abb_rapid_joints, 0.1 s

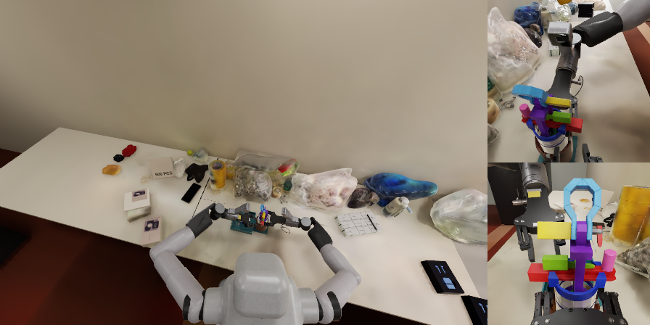R joints 32 48 -52 -75 48 -12 53, 462 -78 142, 23 95 -21, 97 -23 0, 62. L joints -62 46 80 -92 -46 13 -45, 424 -14 172, 2 -83 -55, -100 0 -4, 35. Camera -42 72 1269, 65 -1 -76, 0 -100 2
T_ROB_R: MoveAbsJ [32.2,47.9,-51.9,-75.1,47.7,-11.7,53.1], vmax, fine, tool0;
T_ROB_R: g_MoveTo 61.8;
T_ROB_L: MoveAbsJ [-62.3,45.6,80.0,-91.8,-45.8,12.9,-45.3], vmax, fine, tool0;
T_ROB_L: g_MoveTo 34.8;

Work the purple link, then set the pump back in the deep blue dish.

T_ROB_R: g_MoveTo 50.8;
T_ROB_L: MoveAbsJ [-69.9,38.8,78.3,-83.2,-41.8,16.7,-58.1], vmax, fine, tool0;
T_ROB_L: g_MoveTo 35.4;
